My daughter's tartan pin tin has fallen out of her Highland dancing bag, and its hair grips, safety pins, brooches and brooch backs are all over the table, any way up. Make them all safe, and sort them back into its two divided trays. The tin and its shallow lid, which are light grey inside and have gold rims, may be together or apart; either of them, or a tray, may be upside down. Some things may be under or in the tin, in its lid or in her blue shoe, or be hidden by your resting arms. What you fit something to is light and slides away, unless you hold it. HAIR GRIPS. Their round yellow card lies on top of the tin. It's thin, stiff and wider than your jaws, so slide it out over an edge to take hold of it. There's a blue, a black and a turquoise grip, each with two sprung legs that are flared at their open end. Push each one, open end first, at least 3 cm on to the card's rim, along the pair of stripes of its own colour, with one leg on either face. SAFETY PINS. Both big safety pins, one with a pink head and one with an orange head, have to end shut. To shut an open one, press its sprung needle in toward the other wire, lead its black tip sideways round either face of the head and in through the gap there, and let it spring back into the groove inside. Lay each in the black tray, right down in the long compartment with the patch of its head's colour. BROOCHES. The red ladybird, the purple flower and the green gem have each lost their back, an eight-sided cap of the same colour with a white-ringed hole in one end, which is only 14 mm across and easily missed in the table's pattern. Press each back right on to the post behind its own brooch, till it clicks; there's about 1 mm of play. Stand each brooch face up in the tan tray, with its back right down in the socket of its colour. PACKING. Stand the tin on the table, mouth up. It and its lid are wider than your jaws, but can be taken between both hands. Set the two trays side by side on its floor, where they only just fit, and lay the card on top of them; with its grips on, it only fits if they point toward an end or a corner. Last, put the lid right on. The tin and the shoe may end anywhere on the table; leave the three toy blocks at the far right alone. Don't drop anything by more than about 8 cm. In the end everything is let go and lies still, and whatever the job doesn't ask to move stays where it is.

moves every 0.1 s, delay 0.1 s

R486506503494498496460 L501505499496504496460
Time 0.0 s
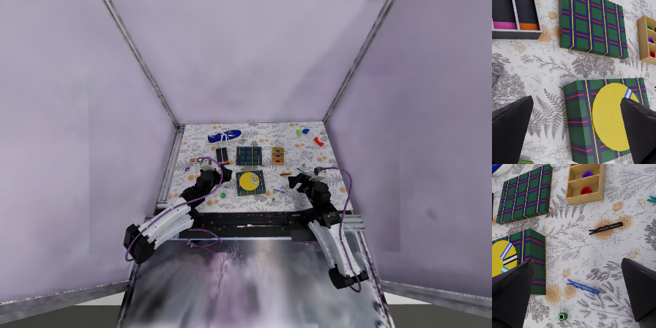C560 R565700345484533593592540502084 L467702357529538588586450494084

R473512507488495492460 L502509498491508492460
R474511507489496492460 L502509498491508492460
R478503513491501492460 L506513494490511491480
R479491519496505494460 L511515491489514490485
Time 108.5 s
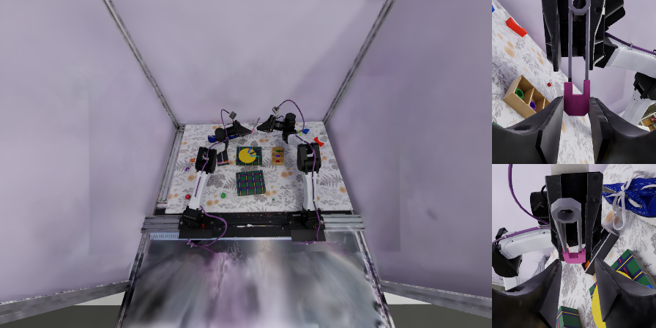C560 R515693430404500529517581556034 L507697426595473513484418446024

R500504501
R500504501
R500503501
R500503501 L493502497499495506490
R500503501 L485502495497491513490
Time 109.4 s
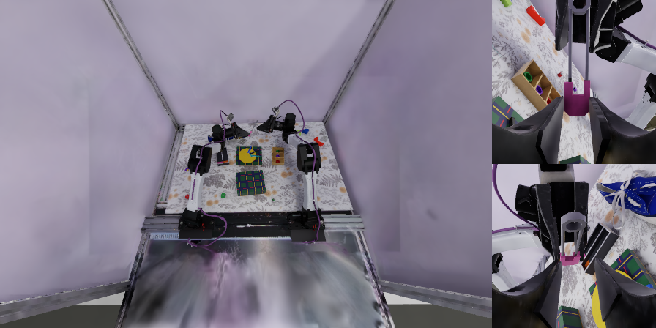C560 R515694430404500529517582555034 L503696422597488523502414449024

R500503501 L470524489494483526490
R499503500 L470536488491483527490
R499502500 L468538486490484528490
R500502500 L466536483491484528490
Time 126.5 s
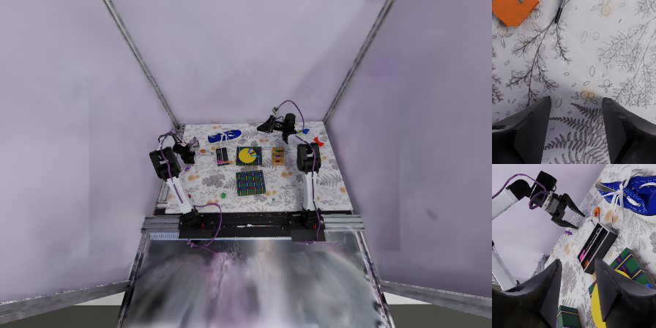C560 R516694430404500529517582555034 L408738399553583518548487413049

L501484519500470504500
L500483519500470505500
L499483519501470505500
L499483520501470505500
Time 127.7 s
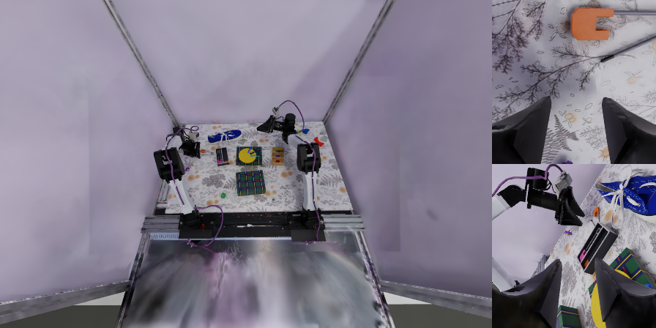C560 R516694430404500529517582555034 L412736405528591532595480474049

L498479522503469506500
L497478524504469506500
L496478525505469506500
L496480524504468506500
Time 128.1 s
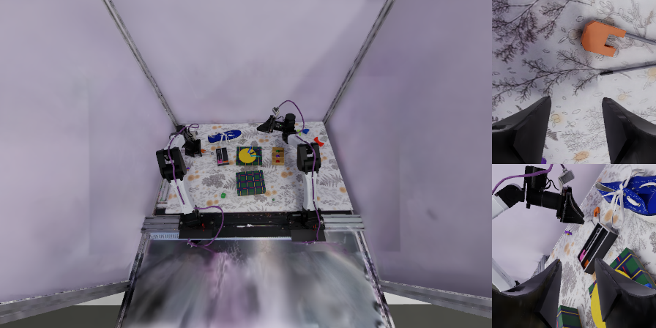C560 R516694430404500529517582555034 L413735407516593532598483501049

L497483522503468505500
L497485521502468505500
L498491519500468504500
L498497515498468504500
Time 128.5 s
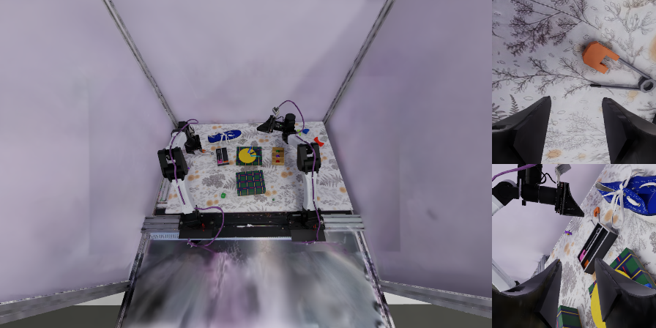C560 R516694430404500529517582555034 L414731411505594535595485528049

L498500513497468504500
L498500511496469504500
L498498512497469505500
L497497512497469505500
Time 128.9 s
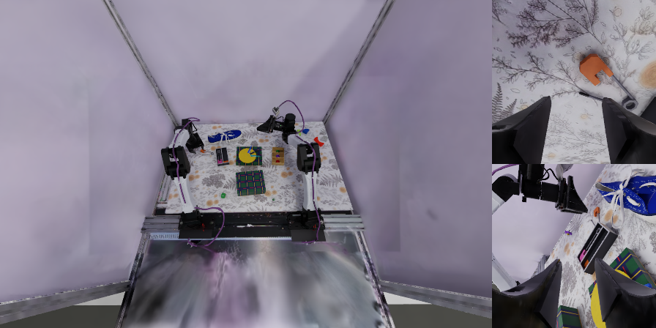C560 R516694430404500529517582555034 L416731414496596529584488553049

L498499510497468505500
L498500509497468505500
L498501508496468505500
L497502508496468505500
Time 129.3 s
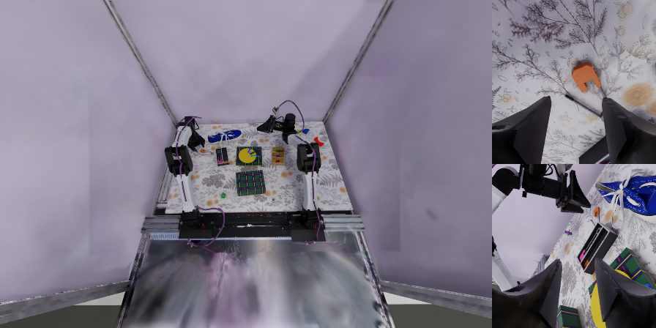C560 R516694430404500529517582555034 L417731417488597522567492574049

L497503507496469506500
L497505503495469506500
L496503500496477506500
L495502499498485506500
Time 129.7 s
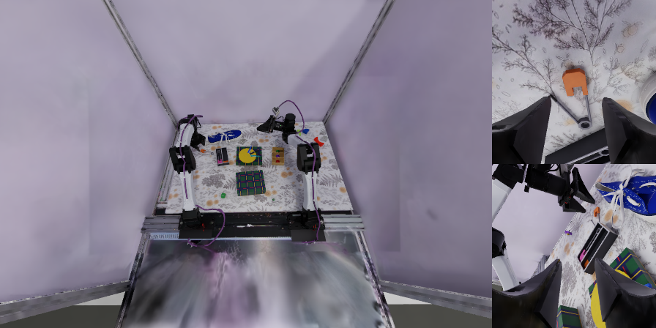C560 R516694430404500529517582555034 L418732420483598513544496589049

L494500498499491506500
L493498501501495506500
L494498504502497506500
L494498505502498506500
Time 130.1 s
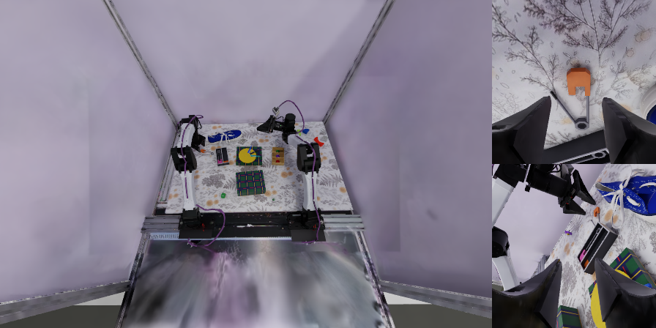C560 R516694430404500529517582555034 L418732418481598508536499593049

L495498505502499505500
L496498505502500503500
L497500504
L498501502
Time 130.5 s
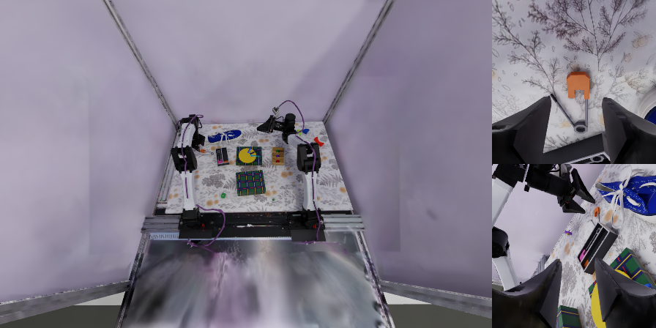C560 R516694430404500529517582555034 L417732419477597509535500594049

hold
hold
hold
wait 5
L501507501500499500489
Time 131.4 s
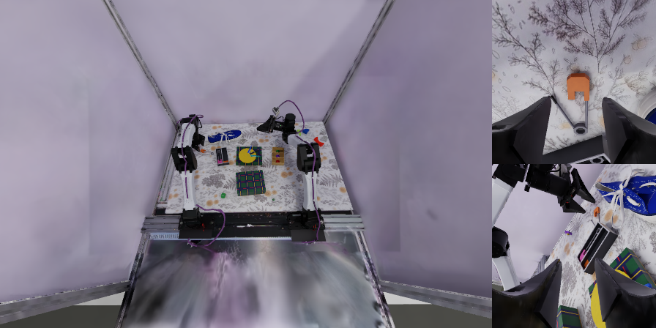C560 R516694430404500529517582555034 L417732419477597509535500594049

L501512501500498500489
L501515501500497500491
L500515499499496500500
L500514499499497500500
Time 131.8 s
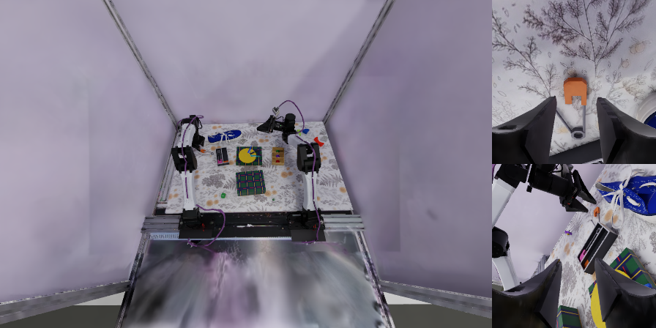C560 R516694430404500529517582555034 L417734420476597509535499594038

L500513499500497500500
L500513498
L500513497
L500508500
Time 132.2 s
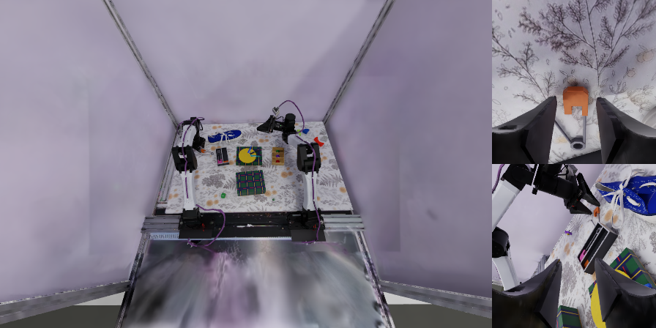C560 R516694430404500529517582555034 L417738419477597508534500594038

L500506500
L500502500
hold
hold
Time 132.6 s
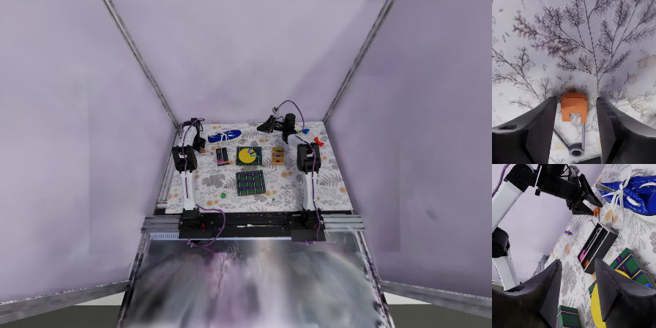C560 R516694430404500529517582555034 L417740420477597509534500594038

hold
hold
L500500498
hold
hold
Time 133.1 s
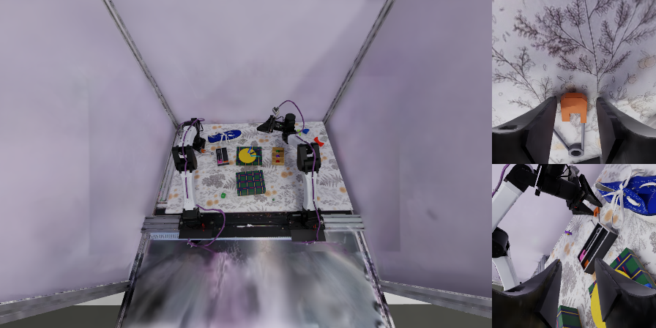C560 R516694430404500529517582555034 L417740420476597509533499595037

hold
hold
hold
hold
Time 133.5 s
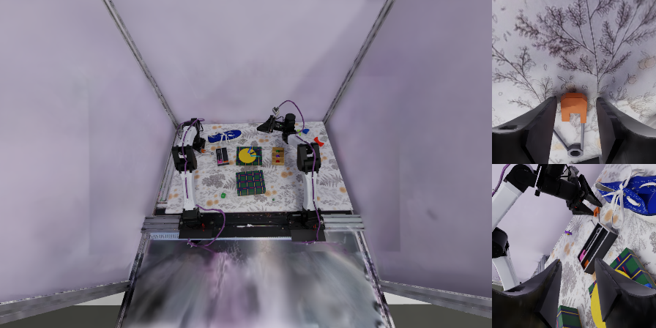C560 R516694430404500529517582555034 L417740420476597509532499595037

hold
L500500498499500500462
L500500498499500500462
L501500500499500500476
L501500500499500500477
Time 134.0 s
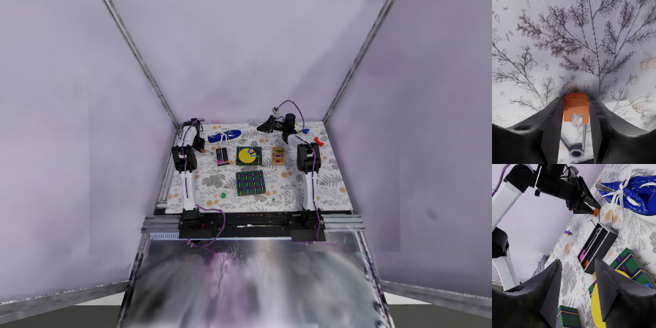C560 R516694430404500529517582555034 L416740419476597509531499595024

L501500500499500500477
hold
hold
hold
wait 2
